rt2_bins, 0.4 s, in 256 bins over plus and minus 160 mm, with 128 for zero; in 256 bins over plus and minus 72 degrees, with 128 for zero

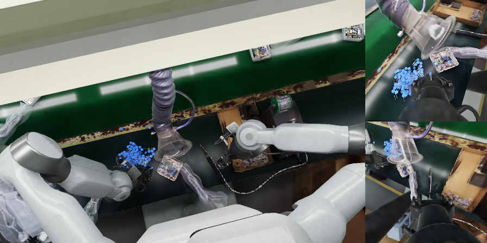R 216 -170 131, -17 21 -96, 37 -89 -26, 60. L 275 131 10, 21 -37 -91, -87 -50 0, 10. Camera 171 12 1235, 22 -5 -97, -24 -97 0

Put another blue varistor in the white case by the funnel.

0 128 128 128 128 128 128 83 126 106 159 128 128 153 255
